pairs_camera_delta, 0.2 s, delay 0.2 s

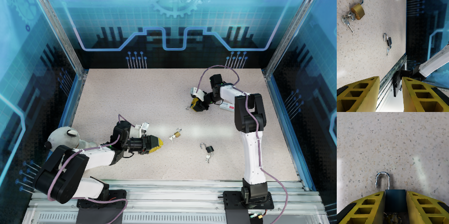R 138 -35 1132, -68 29 67, 20 -81 55, 24. L -38 146 897, 93 7 35, 34 -48 -81, 26. Camera 938, -1 -55 -83

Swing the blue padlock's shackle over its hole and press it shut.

R: position x=-8 y=-8 z=-56 rotation rx=-1.7 ry=-4.2 rz=-2.4 grip=-24 | L: position x=+4 y=-11 z=+10 rotation rx=-0.7 ry=+0.1 rz=-2.3 grip=-1
